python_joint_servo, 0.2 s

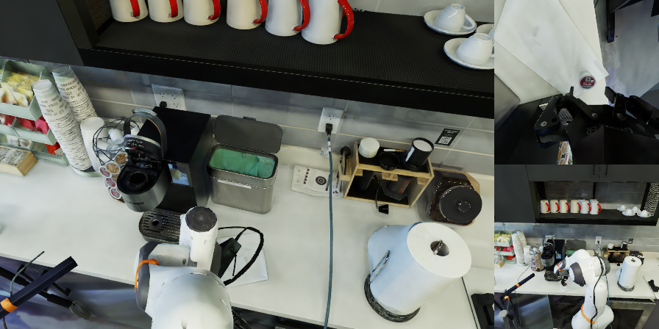R joints 26 1 2 -142 17 151 -60, 443 258 85, 6 21 -98, -96 29 0, 76. Camera 94 3 1029, 63 16 -76, 25 -97 1
arm.servo_j([0.450, 0.016, 0.043, -2.473, 0.305, 2.634, -1.053])
arm.gripper.move(0.076)

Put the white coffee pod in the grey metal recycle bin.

arm.servo_j([0.458, 0.107, 0.048, -2.481, 0.331, 2.731, -1.081])
arm.gripper.move(0.072)
